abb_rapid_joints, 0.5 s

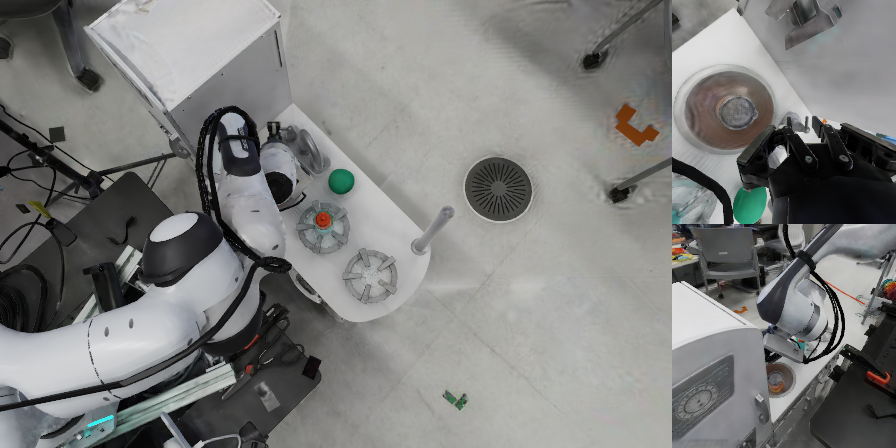R joints -21 85 40 -96 23 190 -4, 621 228 87, 32 52 -79, 53 60 60, 40. Camera 391 -257 1376, 15 17 -97, 75 -66 0
MoveAbsJ [-21.2,84.9,39.9,-96.3,22.8,190.4,-4.2], vmax, fine, tool0;
g_MoveTo 40.3;

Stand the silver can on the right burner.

MoveAbsJ [-11.9,78.3,28.5,-94.5,15.1,178.8,-10.9], vmax, fine, tool0;
g_MoveTo 64.4;
